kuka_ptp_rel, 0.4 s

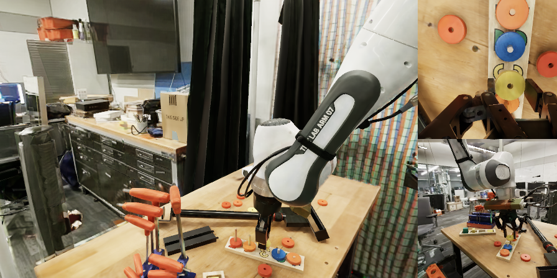R joints -6 -2 0 -155 -10 157 -19, 419 -49 53, 5 -8 -100, -36 93 -10, 35. Camera 132 450 497, 68 -68 -26, -71 -71 -1

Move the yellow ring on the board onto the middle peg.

PTP_REL {A1 0.02, A2 2.97, A3 0.01, A4 4.46, A5 5.31, A6 -6.86, A7 -5.12}
GRIP(0.1)
